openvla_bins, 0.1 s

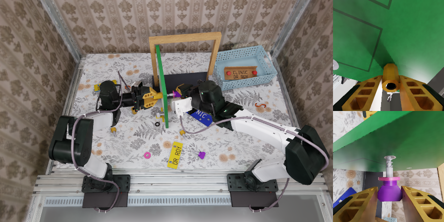R 52 -70 872, -65 -33 68, -9 -86 -51, 33. L -48 -59 869, 99 -13 5, -7 -79 -61, 24. Camera 950, -3 -49 -87

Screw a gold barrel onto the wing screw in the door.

127 128 128 128 128 128 0 128 128 128 128 128 128 0
